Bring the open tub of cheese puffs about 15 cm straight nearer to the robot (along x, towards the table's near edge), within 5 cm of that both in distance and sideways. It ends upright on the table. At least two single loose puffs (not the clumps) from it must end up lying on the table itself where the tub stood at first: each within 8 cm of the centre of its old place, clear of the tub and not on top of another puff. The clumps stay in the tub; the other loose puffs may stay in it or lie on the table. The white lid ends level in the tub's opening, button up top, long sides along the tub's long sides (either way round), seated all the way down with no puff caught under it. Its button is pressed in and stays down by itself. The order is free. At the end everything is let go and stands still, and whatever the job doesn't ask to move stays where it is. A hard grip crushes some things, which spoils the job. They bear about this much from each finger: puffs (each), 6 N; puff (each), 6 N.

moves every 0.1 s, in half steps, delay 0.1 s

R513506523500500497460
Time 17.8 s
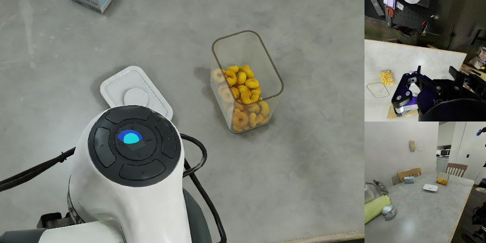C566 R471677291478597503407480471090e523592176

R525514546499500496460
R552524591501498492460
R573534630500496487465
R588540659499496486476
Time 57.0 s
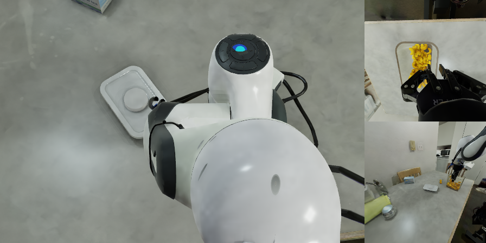C566 R524728340506600501401506487034e512587250

R504504505
R504504505499500498466
R504504505499500498466
R502504503499502498470
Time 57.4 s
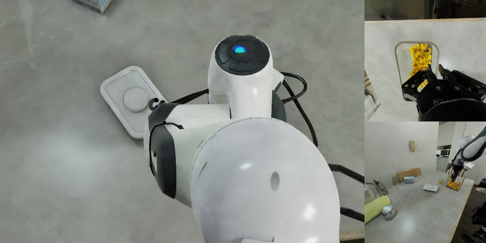C566 R524729340507600501401507487025e512587251

R501504504500502500481
R501502504498500501491
R501502504
R501502504
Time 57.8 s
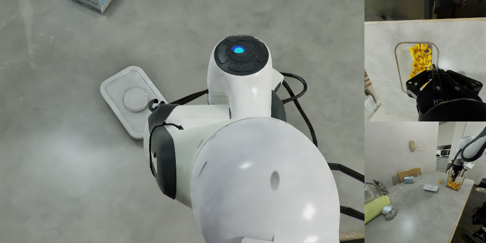C566 R524729340507600501401507488004e512587251

R502502503
hold
hold
hold
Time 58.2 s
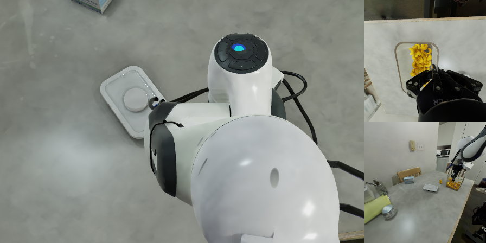C566 R525729341507600502401507488004e512588252

R499502496
R491490494500500493497
R485476494501500484497
R471478492503500470497
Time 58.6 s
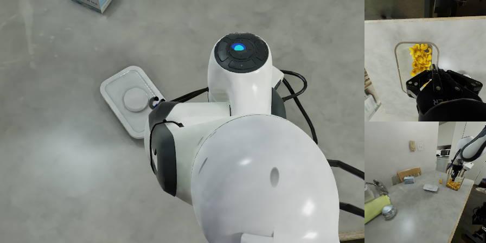C566 R525729341507600502401507488004e512588252

R459480489504502459497
R452484489507502452497
R449488489510502450497
R453494491511502449497
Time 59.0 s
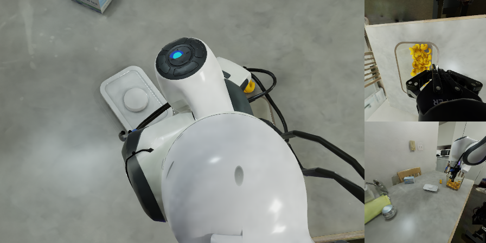C566 R519729340527596502405527486004e508588252

R458496494511502449497
R470496500510504457497
R479494506509504463497
R493488510509502476497
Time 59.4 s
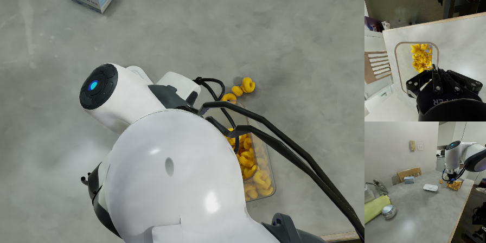C566 R512731338546589504412546487004e502589254

R501484512508502484497
R504478509506500491497
R508478507505500494497
R505476504505500494497
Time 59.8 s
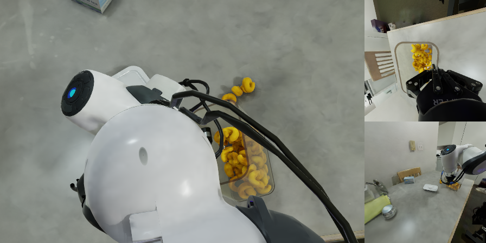C566 R511733339553585505416553489004e499591257

R505478504505500494497
R503478500504500495497
R499482498
R499484496
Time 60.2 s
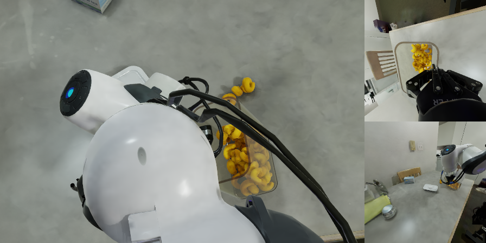C566 R512732340555583506417555489004e499591257

R499488496
R501492494
R502498493
R501502492
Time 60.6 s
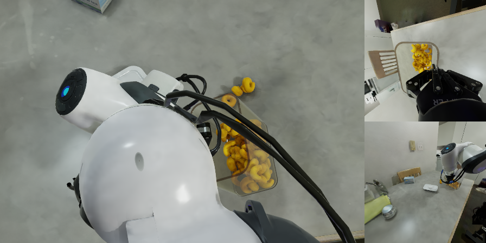C566 R511729340556583507418556490004e499590256

R501504492
R500504493
hold
hold
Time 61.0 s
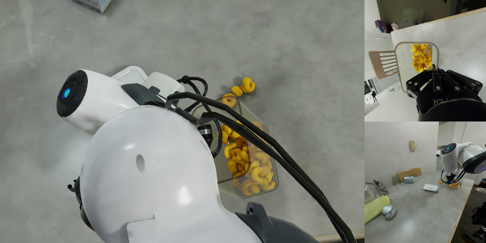C566 R512730339556583507418556490004e499590256

hold
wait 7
R507498502498500511497
R514494505498500521497
R528490504495500534497
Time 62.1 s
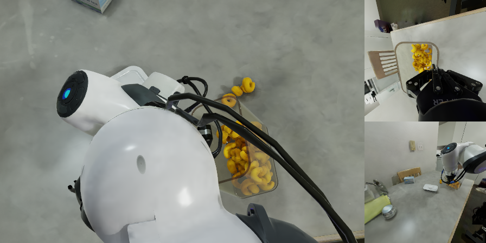C566 R511730339554584507417555490004e500590255

R541484501493500543497
R548482501491500552497
R550482500493498553497
R547484502493498553497
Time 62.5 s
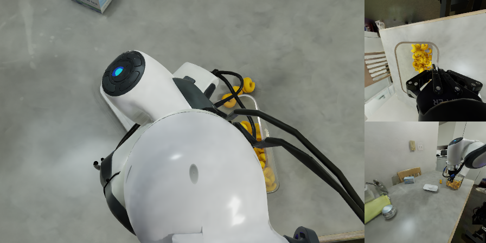C566 R516729340540592505409540490004e504588252

R542490503494498552497
R531498504497498542497
R518506507498496534497
R503516508501496522497
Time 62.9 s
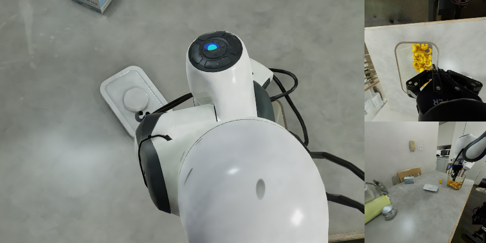C566 R525727340514599500402514489004e510587250

R493524510501496514497
R488522511502498509497
R488522511502498506497
R492518513502500506523
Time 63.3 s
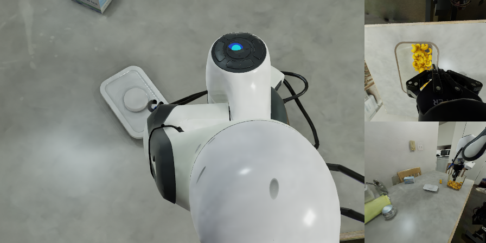C566 R525728339509600500401509488004e511587250

R497516512502500506523
R497514512502500506520
R498514511501500504510
R499514508
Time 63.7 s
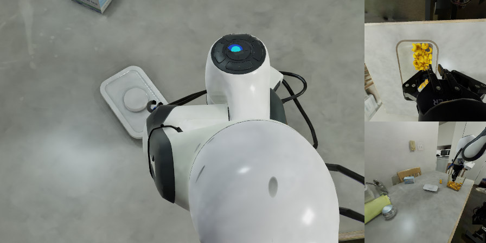C566 R525728340508600501401508488027e511587250

R499514508
R498512507
R500508507
R500502507
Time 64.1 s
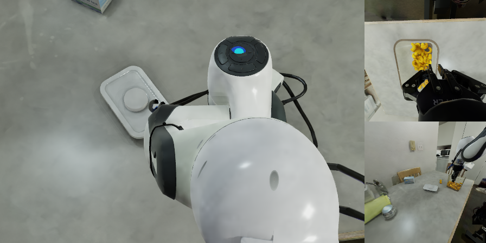C566 R524730340507600501401507488027e512587251

R501498504
hold
R499468498
R495440496
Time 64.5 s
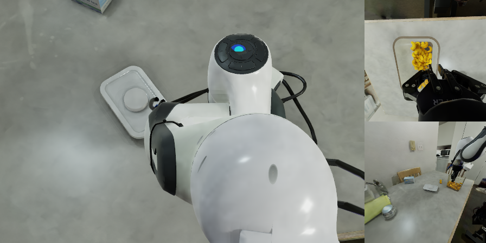C566 R525730341507600501401507487027e512588252

R488400497
R478366494497498502500
R433384524497484502500
R391418552496472505500
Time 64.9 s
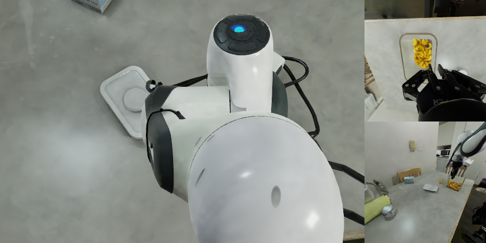C566 R523720344507600502401507487027e511586248

R356472579494462505540
R341518595491456504540
R346564604491456504540
R356594611490458503532
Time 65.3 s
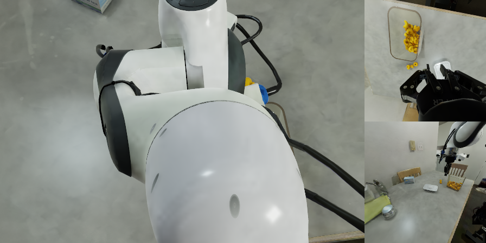C566 R503712356503600504405504468045e508587250

R372608609490462503522
R381610608491464502512
R408588590494470502500
R430566573496476501500
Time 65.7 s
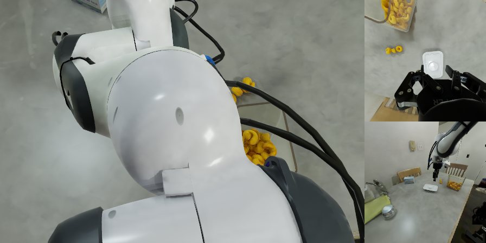C566 R482726370499600502413500450073e503598268

R462536546496486498500
R485512526498492497500
R500496510496496495500
R504490499496498495500
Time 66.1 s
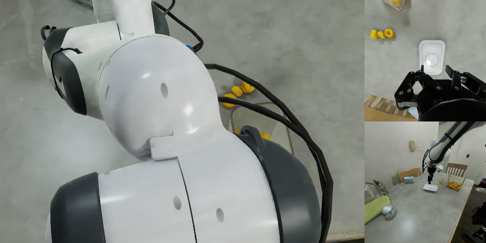C566 R475734378497600502417499444073e500607277

R505490494495498494500
R506492491495498494500
R505494494496498495500
R505496496
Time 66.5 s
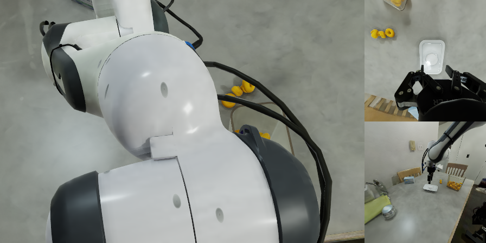C566 R474733378498600500418498443073e500607277

R508498497
R509498498
R506498498
R503498498
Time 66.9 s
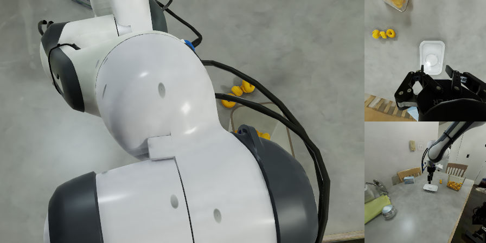C566 R475733377499600500418499443073e500607277

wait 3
R500520497
R500542497
R500566497
R500588500
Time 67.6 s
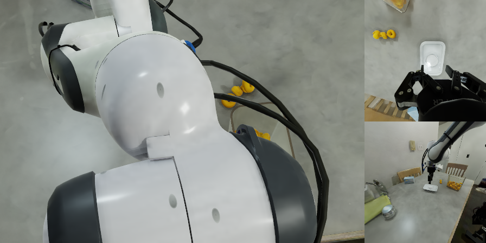C566 R475734377500600499418499442073e500608278

R496586505
R494578509
R494562512
R494548515506502501500
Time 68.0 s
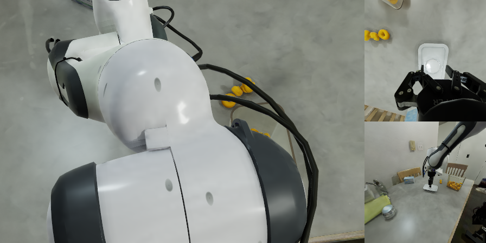C566 R476744375500600497418499442073e499612281

R495532516506504501500
R494522519506504501500
R494516519507504502500
R494514519507504502500
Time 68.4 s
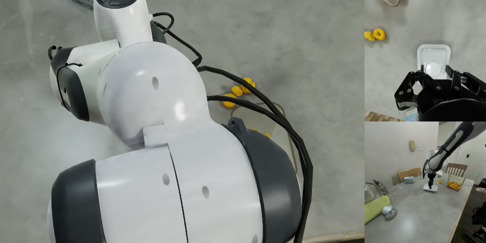C566 R476748375501600497419499442073e499614282

R494514519507504502460
R495514516506504501460
R495514514504504502460
R496512511503502500460
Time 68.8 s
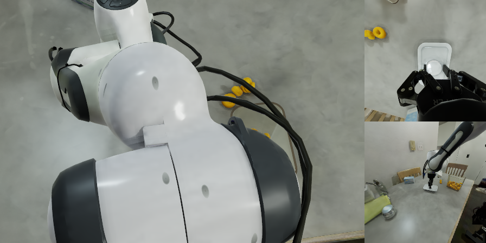C566 R476748376500600499418499442058e499614283

R498508507501502502460
R496508505501500502460
R497508502500500500460
R498508501
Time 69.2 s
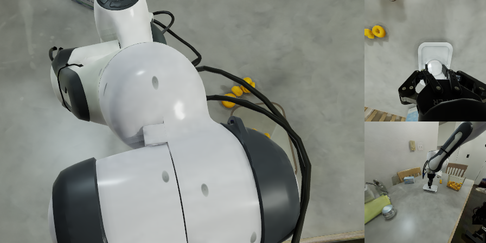C566 R475748377500600500418500443050e498615283

R497506500
R499506498
R499504498
R499476498
